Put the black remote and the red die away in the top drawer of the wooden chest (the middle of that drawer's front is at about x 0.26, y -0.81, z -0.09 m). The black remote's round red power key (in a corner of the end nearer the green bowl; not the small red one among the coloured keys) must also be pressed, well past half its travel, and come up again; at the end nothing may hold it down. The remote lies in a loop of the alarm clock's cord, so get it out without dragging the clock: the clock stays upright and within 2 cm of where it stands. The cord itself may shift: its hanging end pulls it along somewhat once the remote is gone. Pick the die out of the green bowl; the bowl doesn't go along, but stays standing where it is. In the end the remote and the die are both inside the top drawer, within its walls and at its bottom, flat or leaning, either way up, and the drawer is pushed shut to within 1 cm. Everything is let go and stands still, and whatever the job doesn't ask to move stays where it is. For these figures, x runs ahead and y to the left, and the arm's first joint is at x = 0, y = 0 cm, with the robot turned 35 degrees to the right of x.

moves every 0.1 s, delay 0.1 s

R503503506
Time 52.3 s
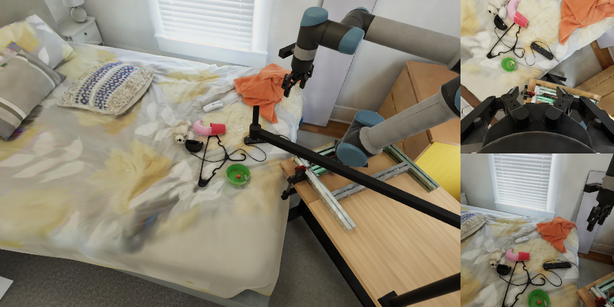C551 R563658453497600502579501561085

R505505511501501499500
R513513526501503497500
R519519536502504495500
R528527551502505494500
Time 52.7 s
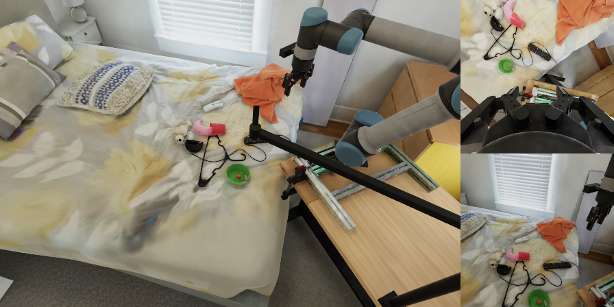C551 R566660459499600503580498560085

R533530557503505493500
R537533562503506493500
R539534560503506493500
R541534559503506493500
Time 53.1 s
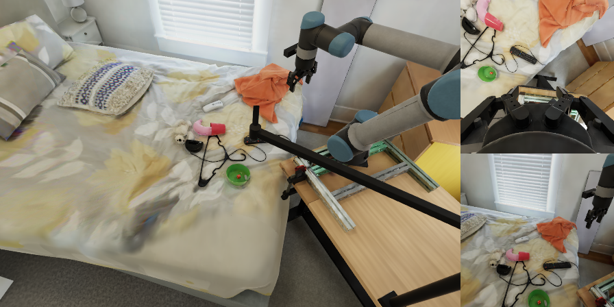C551 R578671479508599507584490554085

R543534557503506492500
R544533556503506492500
R546533554503506492500
R548533552502506493500
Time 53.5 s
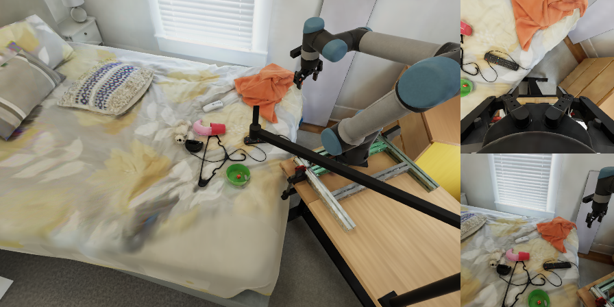C551 R594682500517598511586480547085

R550534551502507492500
R552534549502507492500
R553534547503506492500
R555533544502506492500
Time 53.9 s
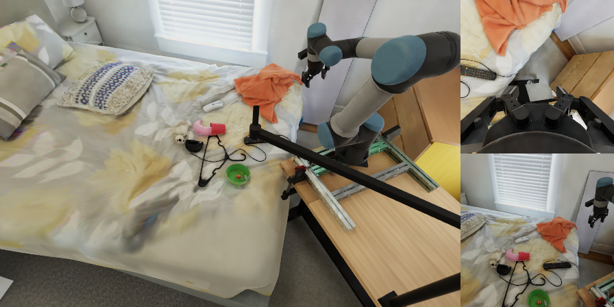C551 R612693519528595512587470538085

R556533543502507491500
R558532541501509490500
R559532540500509489500
R561531537500509489500
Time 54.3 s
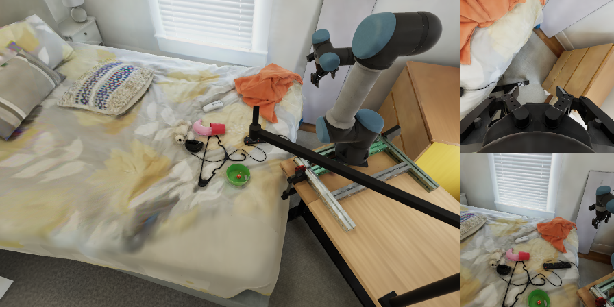C551 R632704535539591512586459529085

R562531536500508489500
R564530534501508489500
R564530533500508489500
R566529531500509490500
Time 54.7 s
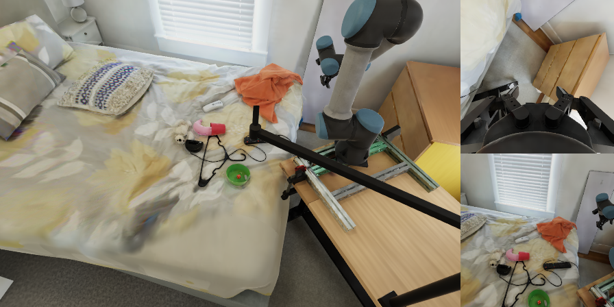C551 R655715549553585508582447520085

R566529529500509490500
R568528527501508490500
R568528525501508490500
R570527523501508490500
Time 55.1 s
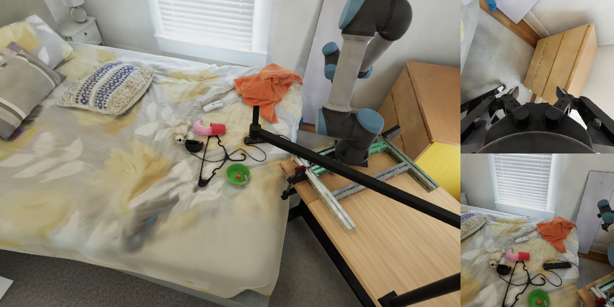C551 R680725559564577503576436511085

R570527522500508490500
R571527520500508490500
R570527519500508490500
R571527518500508490500
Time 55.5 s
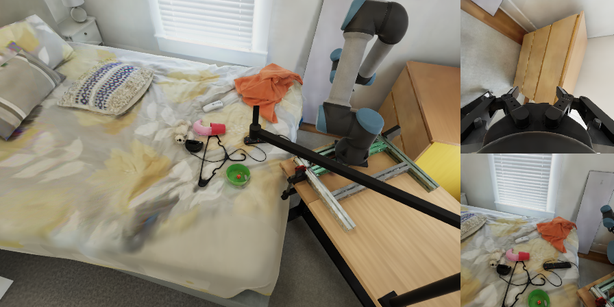C551 R705734567573568497568427502085

R570527518500508490500
R571527519500508491500
R570527519501508491500
R571528518501508490500
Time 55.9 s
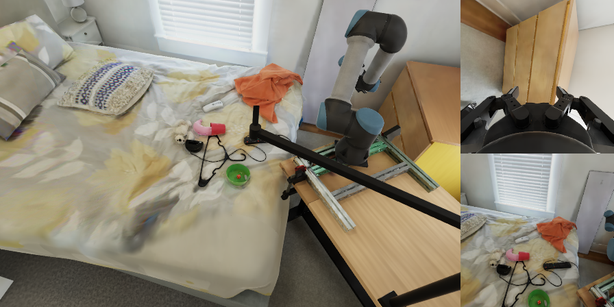C551 R731743575580559489559419495085

R570528517500508490500
R571529513500508490500
R571529509500508490500
R572531502499506488500
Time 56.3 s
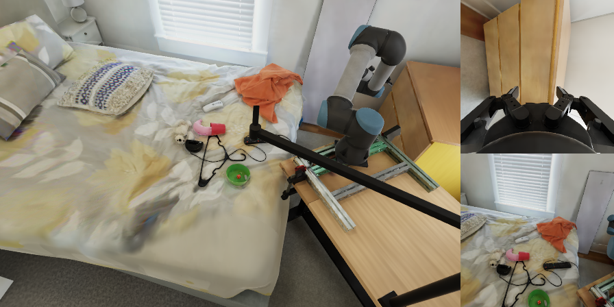C551 R757752581586548482547412489085

R571531498497504486500
R568531492496502485500
R565530488495501485500
R554527486496500487500
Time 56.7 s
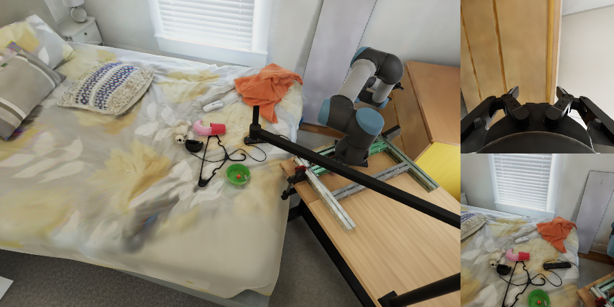C551 R783762580592531477530405489085

R545523487496500489500
R528516490498500493500
R519512493498501496500
R507508496
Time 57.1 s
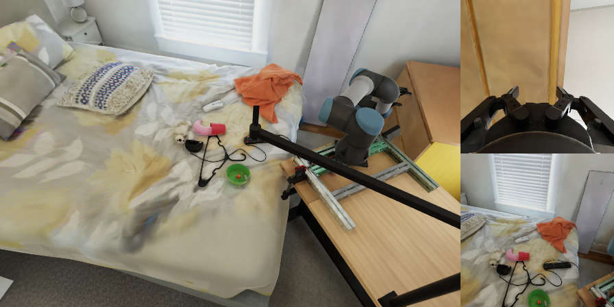C551 R798768576595518476517402493085

R504506498
R500504498
R500504498
R500504498
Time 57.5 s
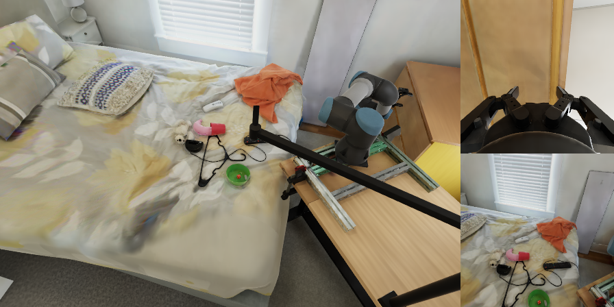C551 R799769576595517475516402493085

R500503498
R500502498
R500502499
hold
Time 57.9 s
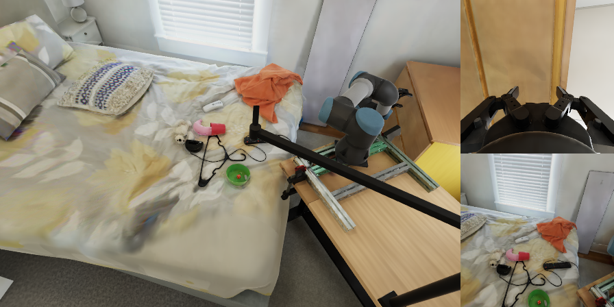C551 R799770576595517475516402494085

hold
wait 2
R505501498
R510502497
R515504496
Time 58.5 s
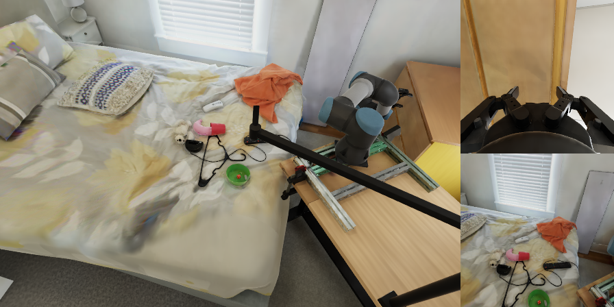C551 R800770575595517475516402494085

R517505496
R515505497
R511504498
R507503499
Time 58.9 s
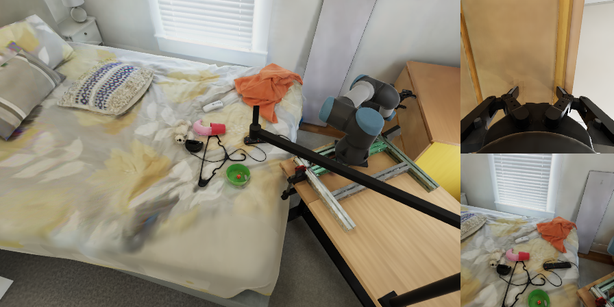C551 R806771574595517475516402493085

R506503498
R503502499
R501502500
hold
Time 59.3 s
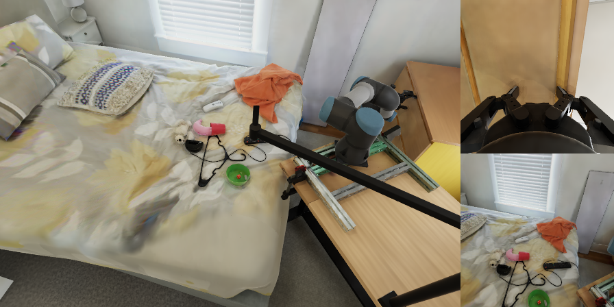C551 R807772573595517475516402493085

hold
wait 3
R500502500
R500502500
R500503500
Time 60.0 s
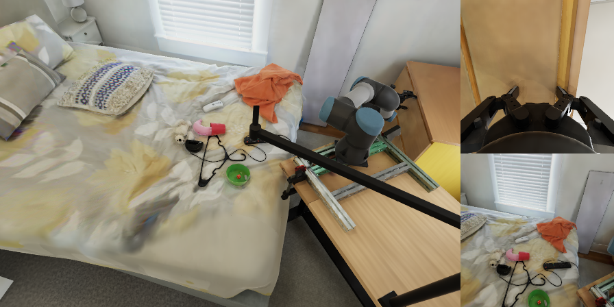C551 R807772573595517475516402494085

R500502500
R499503501
R498502501
R497502501
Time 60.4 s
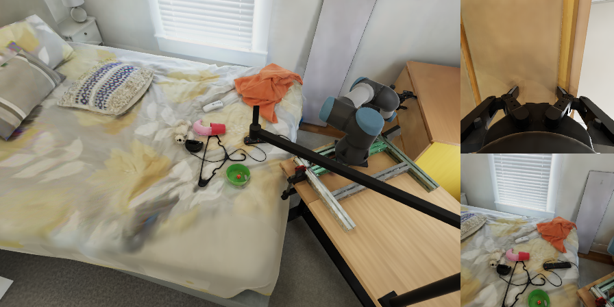C551 R807773573595517475516402493085

R495502501500500501500
R493502502
R490502503500500503500
R487502503500500504500
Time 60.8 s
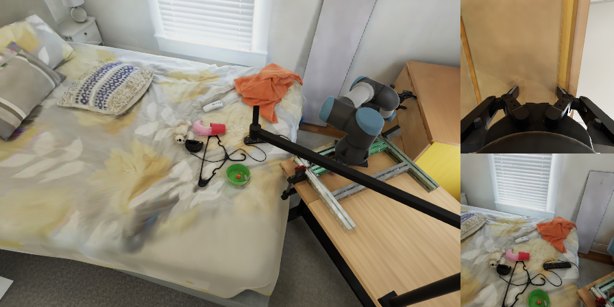C551 R806773574595518475517402493085

R483502504501500505500
R480502505501500505500
R478502506501500506500
R478502506501500506500
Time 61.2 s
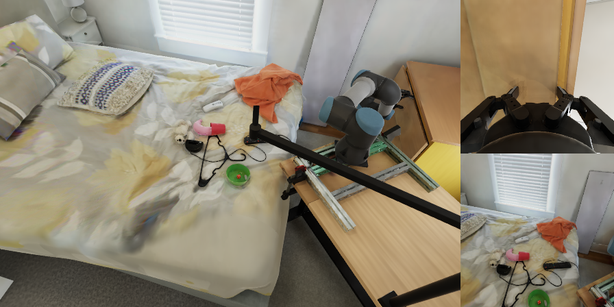C551 R801773575594524475522403491085

R480502505501500505500
R482502505501500505500
R487502504500499504500
R490502503
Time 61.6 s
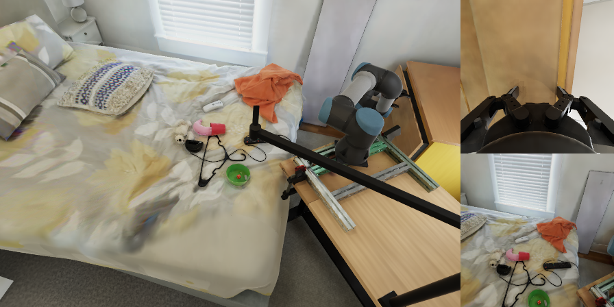C551 R795773577592530475528404490085

R494500502501499505500
R494497502502500509500
R495492502504499519500
R496487502506499526500
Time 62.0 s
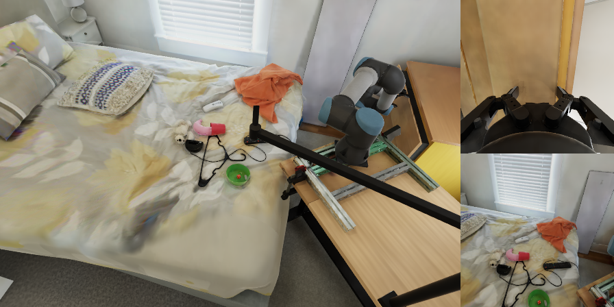C551 R793772577589538476536407488085

R499486501509499532500
R501486501509500532500
R503489500507500524500
R503490500505500515500
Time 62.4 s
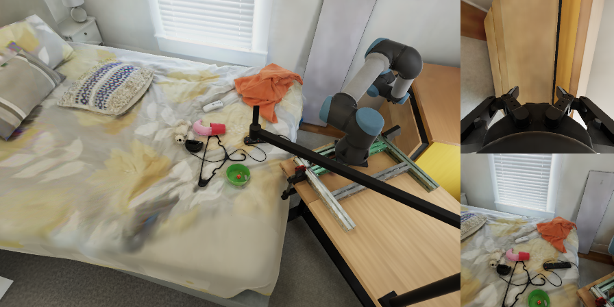C551 R792770577569570482568429481085

R502493500503500506500
R502494500
R501494500
R502494500
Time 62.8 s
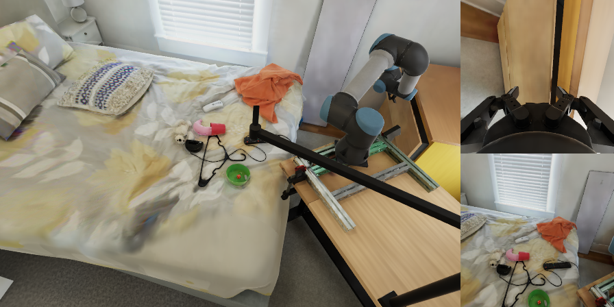C551 R792769577562577485574437479085

R502494500
R502494501
R501496501
R501497501
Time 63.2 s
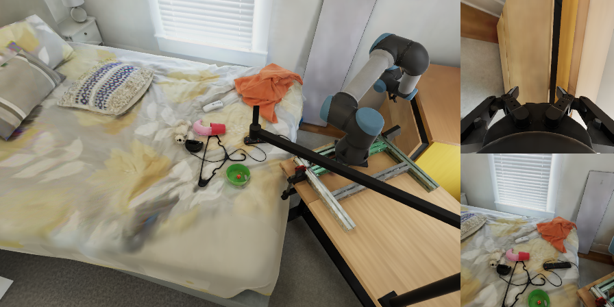C551 R793768577562577485574436479085

R501498500
hold
hold
hold
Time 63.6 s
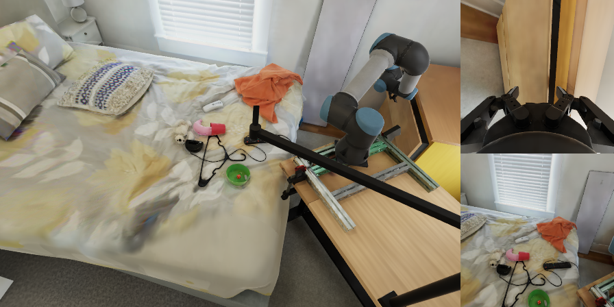C551 R793768577562577485574436478085

hold
R501506500
R503511500
R502516500
R501518499
R496515499
R493510500
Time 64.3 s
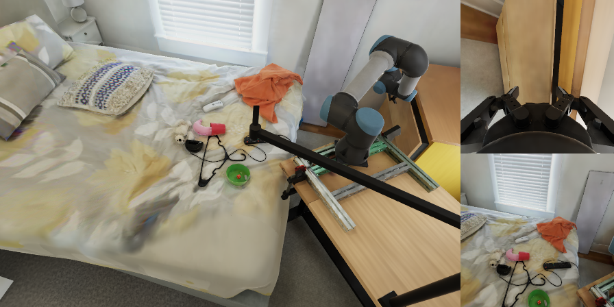C551 R794771577562577485574436478085

R488506502
R486504503
R479503505
R474502506
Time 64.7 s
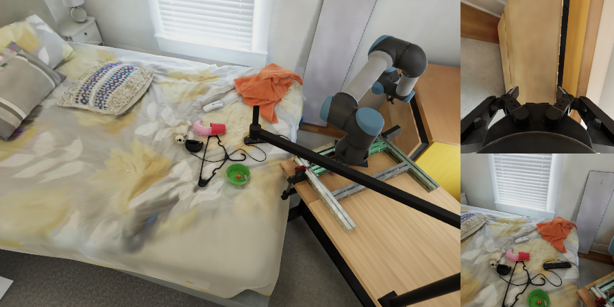C551 R791772578562577485574436478085

R466502508
R461502510
R454502512
R449502513
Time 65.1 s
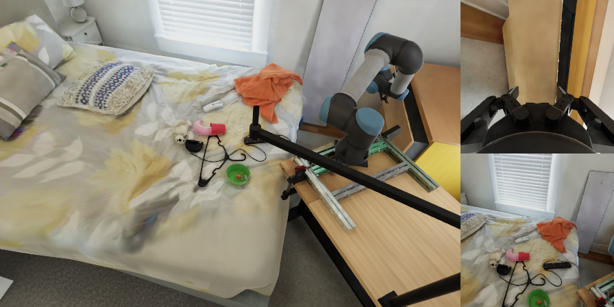C551 R780772581562577485574436478085

R448502513
R450502513
R457502511
R462502510
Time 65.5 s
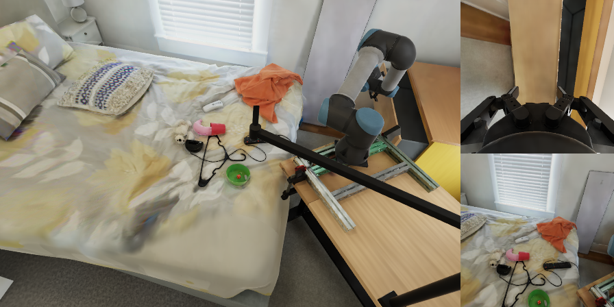C551 R763772585562577485574436478085

R469502507
R474502506
R481503504
R486503503
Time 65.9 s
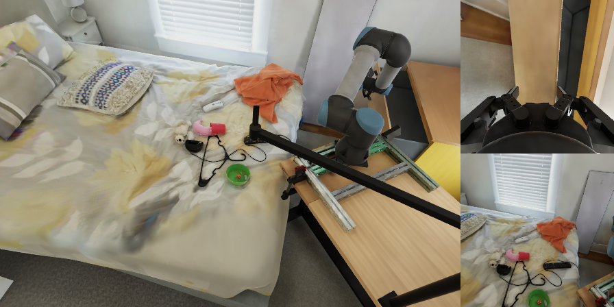C551 R754772588562577485574436478085

R491503502
R494503501
R495503501
R495503501
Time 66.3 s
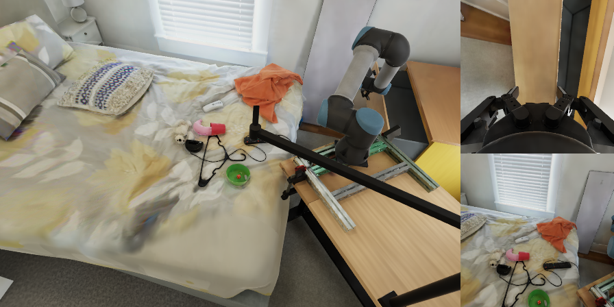C551 R752772588562577485574436478085

R496503501
R496503501
R496503501
R496503501
R496503501
R496503501
R497503500
R497503500
R497503500
R497503500
R497503500
R498496500
R499489500500500502500
R497473500501500505500
R495462500502500508500
R479450501503499515500
R466446501505499521500
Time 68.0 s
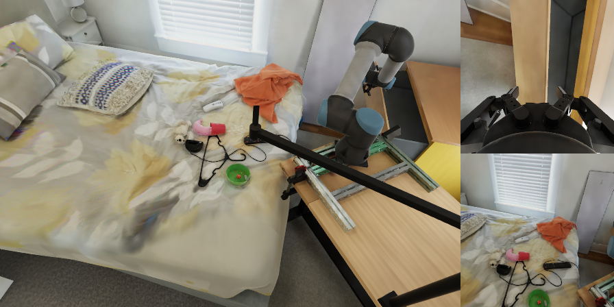C551 R750761589556581487578442477085

R448448496503495521500
R441454489502491517500
R433468480499484511491
R430477476498481508491
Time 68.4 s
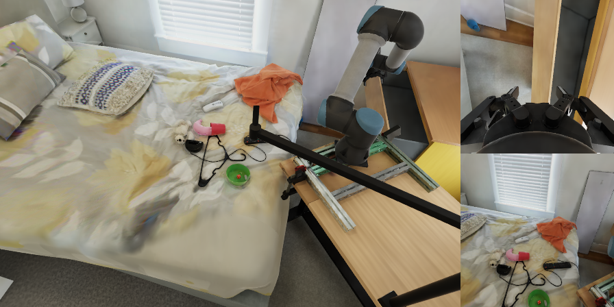C551 R732744587536593493591463482085

R428487472497479506487
R427490471497480505495
R427492470497480505490
R427492470497480505495
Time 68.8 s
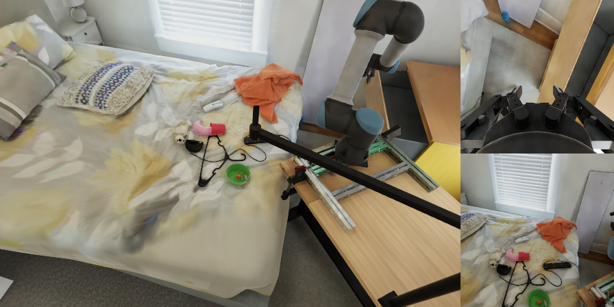C551 R705738578529596499595471507071

R428491470497479505491
R427492470497480505495
R427492469497479505490
R427493469497480505494
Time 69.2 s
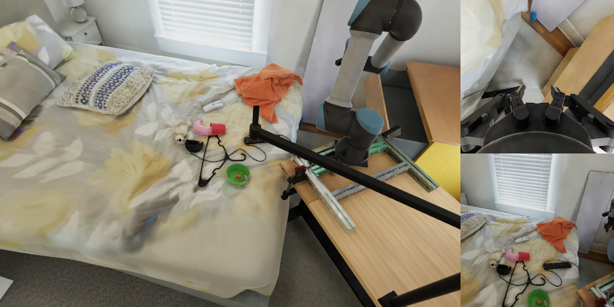C551 R678735567523597502592478532061

R428493467497479505490
R428494467497479505495
R428495465497478506490
R428495465497478506494
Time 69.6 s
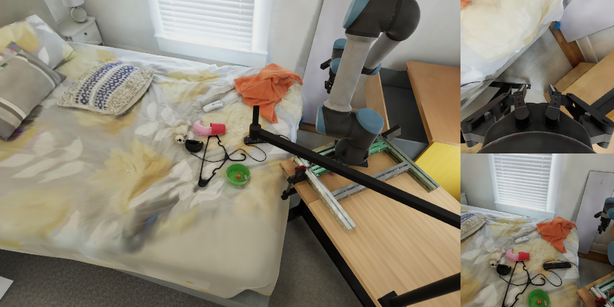C551 R652733556515599503582485556051

R429496464496478506489
R429496464496478506494
R430497462496477506489
R430497461497477506494
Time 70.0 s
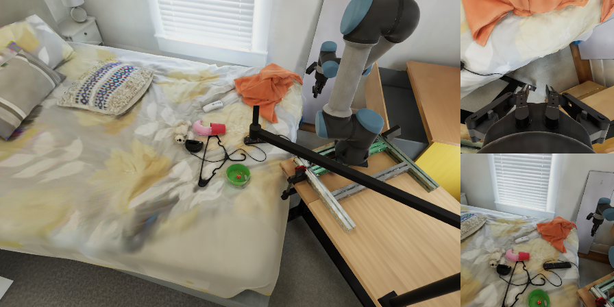C551 R626731544507600502564494577039

R431499460497477504489
R431499460497478503494
R432500458498480501490
R433500457499482500495
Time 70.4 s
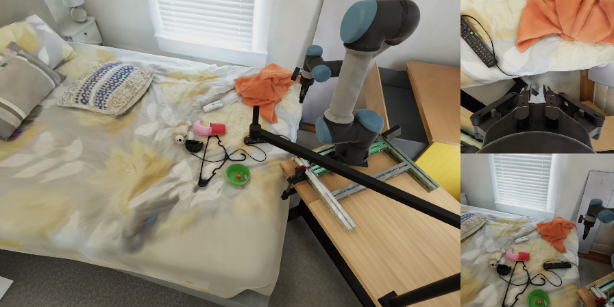C551 R600730530501600500540500592028

R434502456500483498490
R435502456500483498494
R435503456499482497489
R436504455499482497494
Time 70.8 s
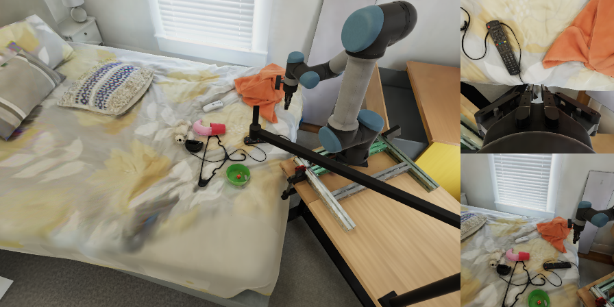C551 R575730515502600500519499598017

R437506454499481497489
R439507452500481498495
R445507456500483498491
R452507461500485498495
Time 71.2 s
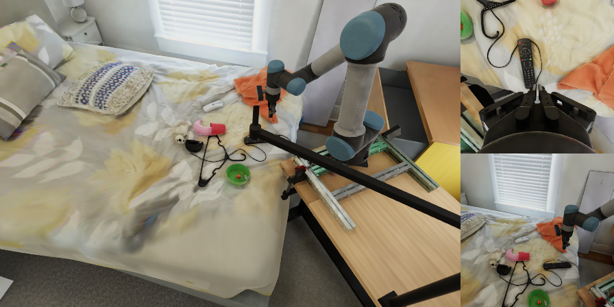C551 R552731498505600501495500600006

R468506473500490498494
R479506482500493498500
R492504492500497499500
R496503497
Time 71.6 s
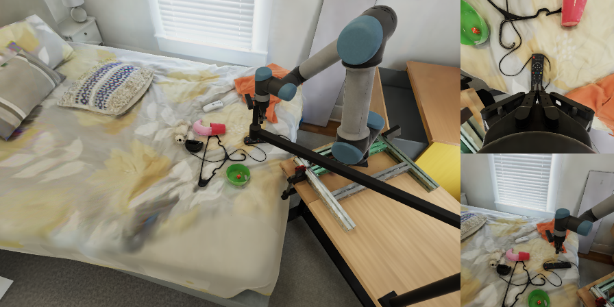C551 R540733489506600501482500598001

R501502500
R500502501
R501502500
R500502501
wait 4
R497506498500501497499
R493511497501501494499
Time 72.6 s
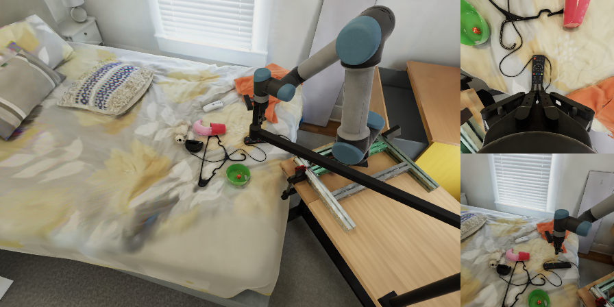C551 R540733488507600501482500598001

R483527492502502487499
R476538489503502482499
R470546486503503479499
R470545487504503479499
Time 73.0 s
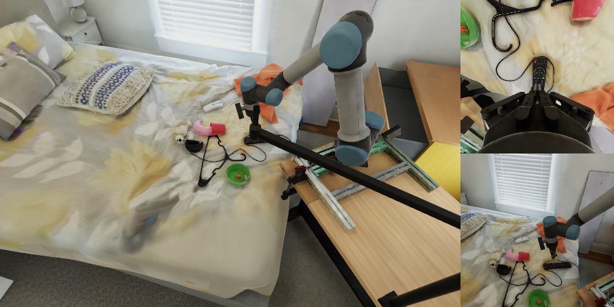C551 R533743486524597503484501599001

R477535489503503484499
R485524492502502489499
R494510496501501496499
R497504498
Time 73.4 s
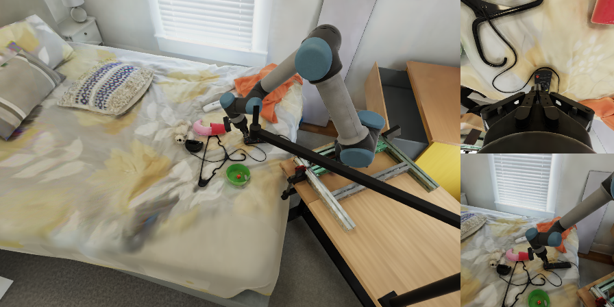C551 R526755483541591505487500599001

hold
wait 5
R500506500
R500512500
R501516500
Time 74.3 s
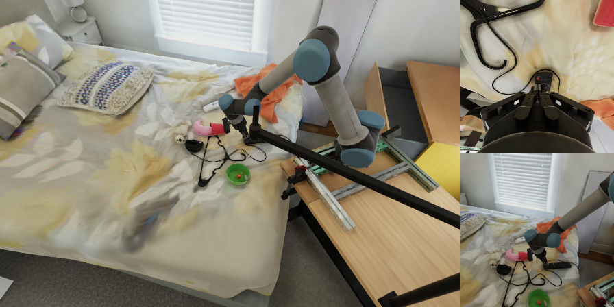C551 R525757483542591505487500599001

R502514500
R502512500
R502511500
R502507500
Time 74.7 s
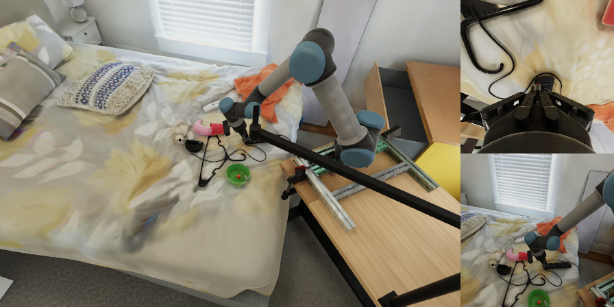C551 R525761483542591506487500599001

R502504500
R501502500
R501502500
R501502500
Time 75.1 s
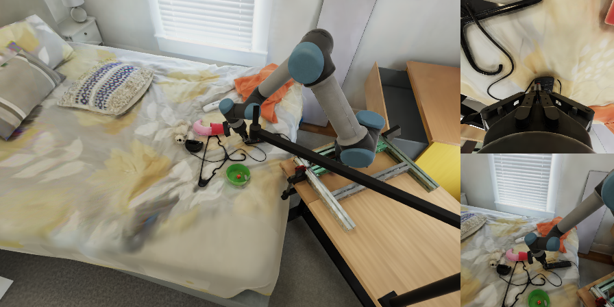C551 R525762482542591506487500599001

hold
hold
hold
hold
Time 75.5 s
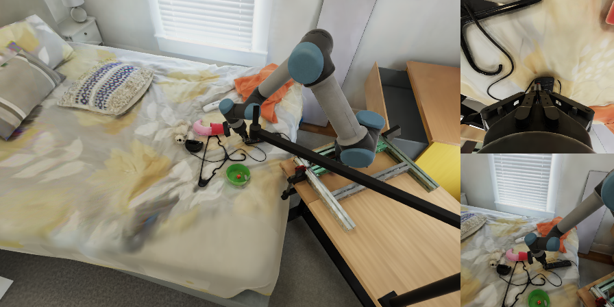C551 R526762482542591506487500599001

hold
hold
hold
hold
